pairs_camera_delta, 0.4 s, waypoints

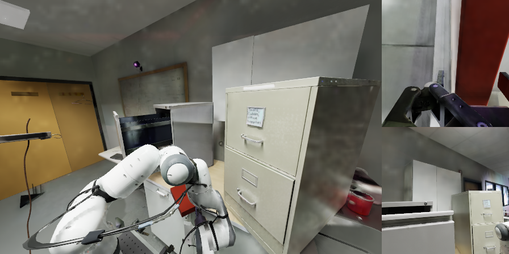R 35 526 831, -18 -22 96, -4 -97 -23, 73. Camera 730, -5 -97 -23

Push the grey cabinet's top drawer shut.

position x=+21 y=-23 z=-41 rotation rx=-9.6 ry=-6.5 rz=-8.2 grip=-1
